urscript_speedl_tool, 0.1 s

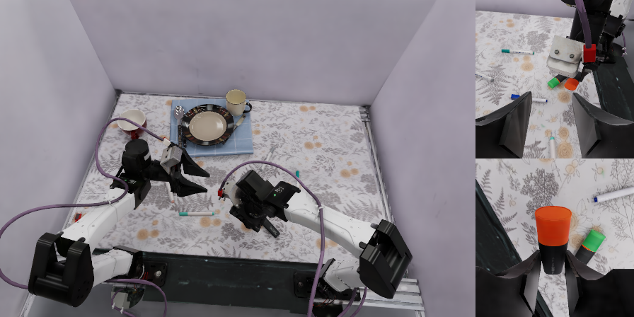R 47 846 291, -41 90 13, 42 6 91, 26. L -86 718 366, 100 4 -6, -6 -10 -99, 47. Camera 943, 1 85 53, 100 -1 0

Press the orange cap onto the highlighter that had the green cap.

speedl(in_tool([-0.005, -0.024, 0.099, -0.17, -0.92, 0.26]), a=5) # right
rq_move(255) # right
speedl(in_tool([0.002, -0.005, 0.001, 0.02, 0.02, 0.01]), a=5) # left
rq_move(123) # left
